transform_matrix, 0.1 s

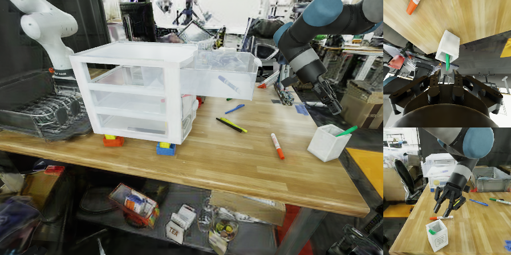R 416 -85 165, -74 -20 -64, 39 -91 -17, 34. Camera 126 536 423, 76 -35 -55, -41 -91 1
matrix: 0.547 0.388 -0.742 0.416 0.373 -0.906 -0.199 -0.085 -0.750 -0.168 -0.640 0.165; gripper: 0.034

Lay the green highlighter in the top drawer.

matrix: 0.545 0.395 -0.739 0.398 0.382 -0.902 -0.201 -0.092 -0.746 -0.172 -0.643 0.152
